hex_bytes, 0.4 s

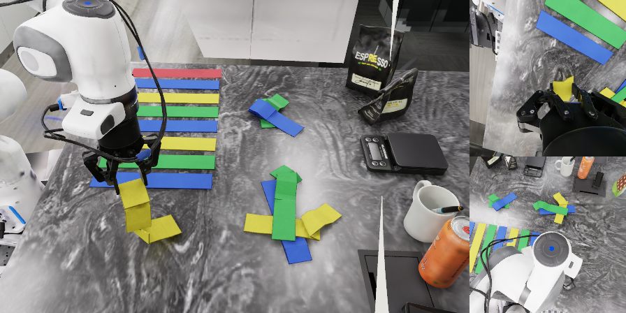R -197 577 514, 2 100 -8, 91 1 41, 50. Camera 711, 1 70 72, 100 -1 0

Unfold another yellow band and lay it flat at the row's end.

67B8A03E17EC8264F9E36
